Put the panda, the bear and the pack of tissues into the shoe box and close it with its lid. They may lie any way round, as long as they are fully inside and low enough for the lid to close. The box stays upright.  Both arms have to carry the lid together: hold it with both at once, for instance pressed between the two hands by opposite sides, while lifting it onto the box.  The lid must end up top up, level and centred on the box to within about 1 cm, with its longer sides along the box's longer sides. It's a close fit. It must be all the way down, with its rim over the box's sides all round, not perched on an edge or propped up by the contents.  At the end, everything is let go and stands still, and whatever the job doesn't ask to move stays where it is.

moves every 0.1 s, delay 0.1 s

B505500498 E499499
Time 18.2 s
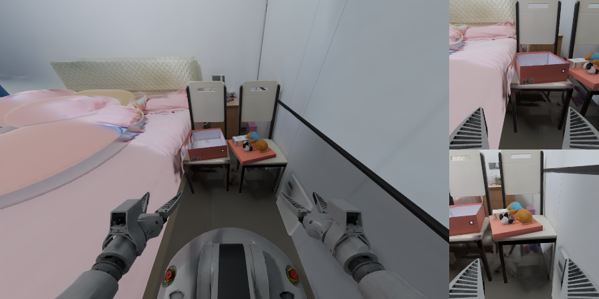C537 R573610325503536593600500497119e551559164 L440612325498541591600501502119e441557162 E500536

B510501500
B515501500
B519502500
B521502500
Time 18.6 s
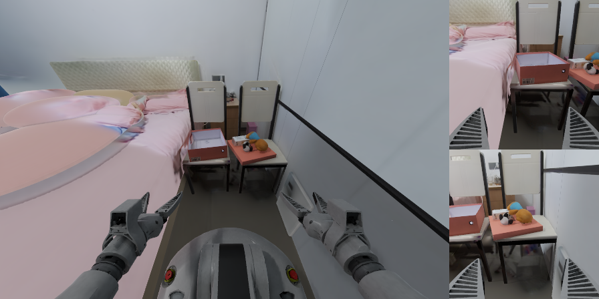C537 R573610325503536593600500497119e551559165 L440612326498541591600501502119e441557163 E500536

B521502500
B521503500
B521503500
B521503500
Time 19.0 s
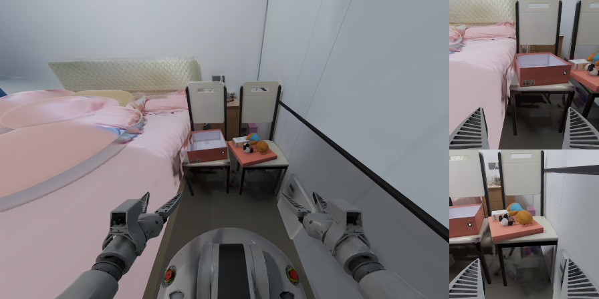C536 R571609325504536593600500495119e546558165 L439611328500541591600501500119e437556165 E500536

B521503500
B521503501
B521503501
B522503500
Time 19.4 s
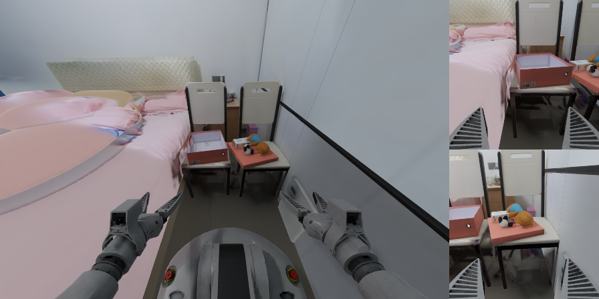C536 R575611328503535593600500497119e552560168 L443613329498541591600501502119e443558166 E500536

B522503500
B522503500
B522503500
B521503500
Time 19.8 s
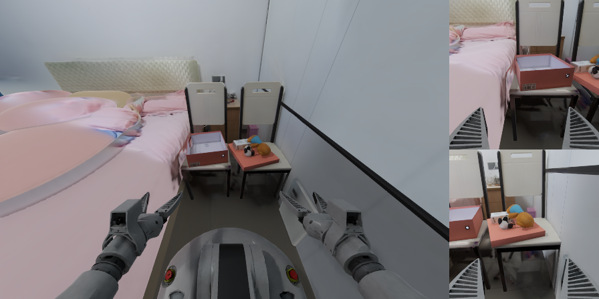C536 R570610326502536593600500498119e550559165 L438612325497541591600501503119e440556162 E500536

B521503501
B521503501
B521503500
B521503500
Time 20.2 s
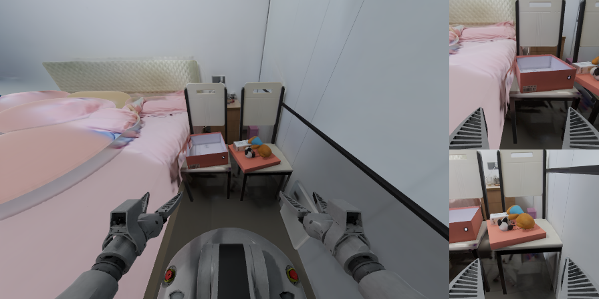C536 R569609325504536593600500496119e546558165 L437611327499541591600501501119e436556164 E500536

B521503501
B521503501
B521503500
B522503500
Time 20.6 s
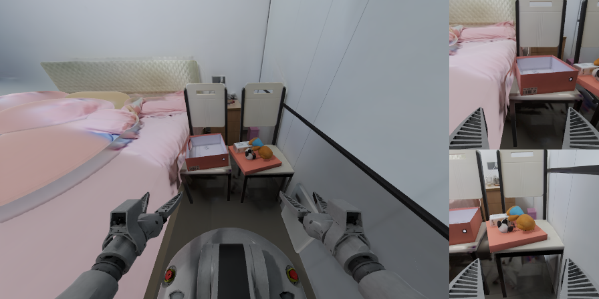C536 R572608326503536593600500497119e550557166 L440610327498541591600501502119e441555164 E500536

B522503501
B522503501
B522503501
B521503501
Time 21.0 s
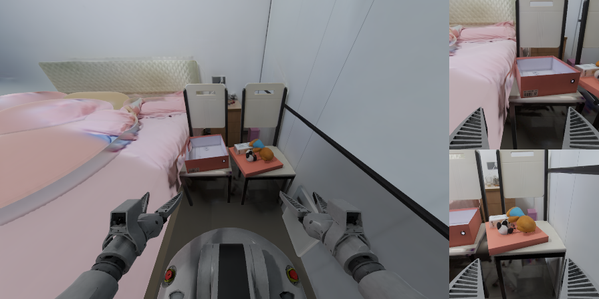C536 R573613326503536593600500497119e551562166 L441615327498541591600501502119e442560164 E500536

B521503501
B521503501
B521503501
B521503501
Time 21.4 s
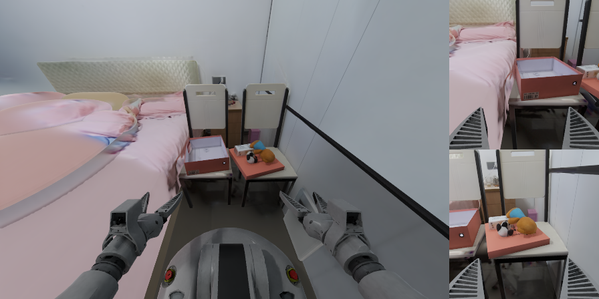C536 R572609326503536593600500497119e550558166 L440611327498541591600501502119e441556164 E500536

B521503501
B521503501
B521504501
B522504501
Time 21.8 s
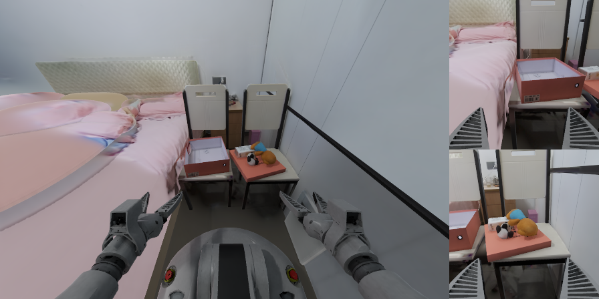C536 R573610325503536593600500497119e550559165 L440612326498541591600501501119e441557163 E500536

B522503501
B522503501
B522503501
B521503501
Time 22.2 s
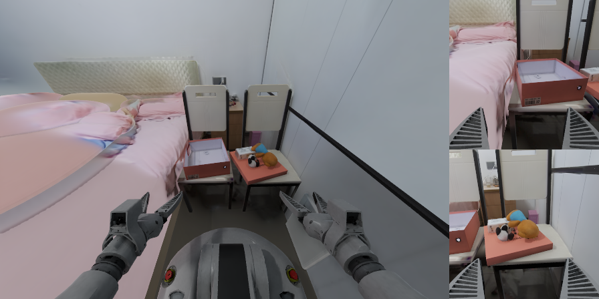C536 R571609327503536593600500497119e549558167 L439611328498541591600501502119e440556165 E500536

B521503501
B521503501
B521503500
B521503501
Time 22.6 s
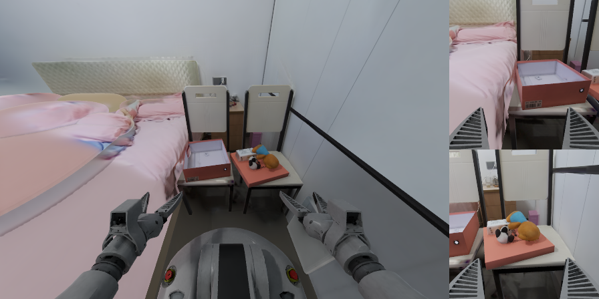C537 R569612324502536593600500498119e548561164 L437614324498541591600501502119e439559161 E500536

B521503501
B522503501
B522503501
B522503501
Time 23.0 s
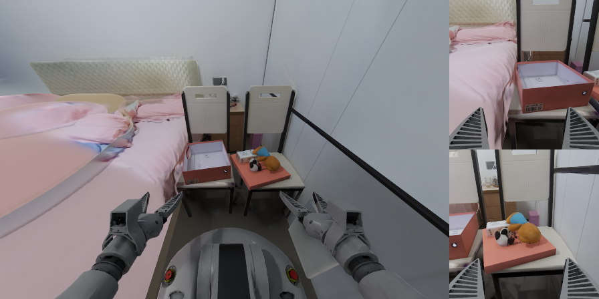C536 R571610326503536593600500497119e549559166 L439612327498541591600501502119e440557164 E500536

B522503501
B521503501
B521503501
B521503501
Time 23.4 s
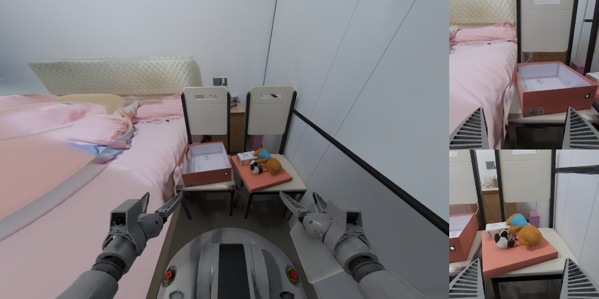C537 R571614325503536593600500497119e549563165 L439617326498541591600501502119e439561163 E500536

B521503501
B521503501
B521503501
B521503501
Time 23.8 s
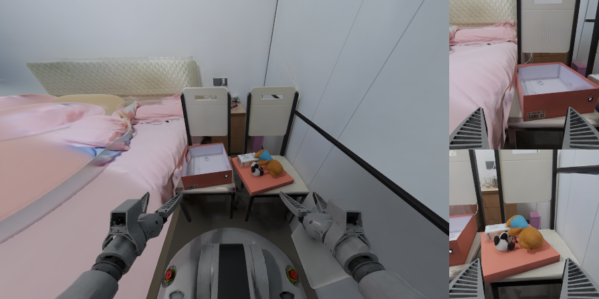C536 R573609326503536593600500497119e551558165 L441611326498541591600501502119e442556163 E500536

B522503501
B522503501
B522504500
B522504501
